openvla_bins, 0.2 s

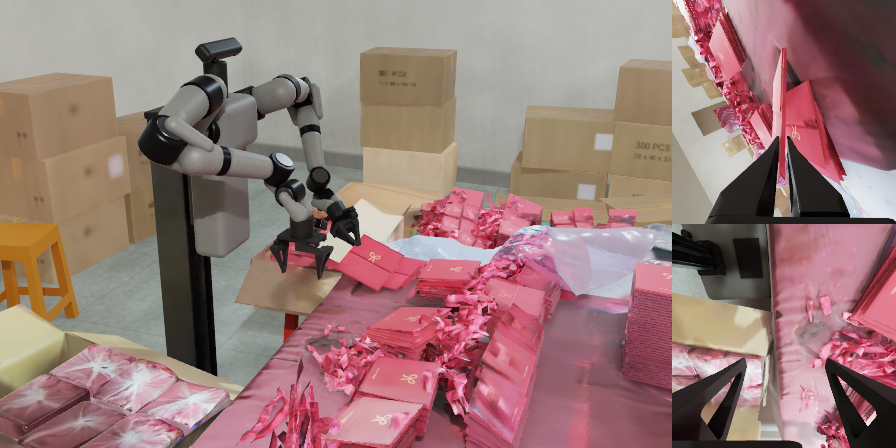R -80 111 1728, -2 94 33, 93 14 -35, 89. L 59 55 2083, 48 77 -42, -15 55 82, 9. Camera 856, 0 -94 -34

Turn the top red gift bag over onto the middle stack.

128 128 128 128 128 128 253 134 106 110 116 121 140 0
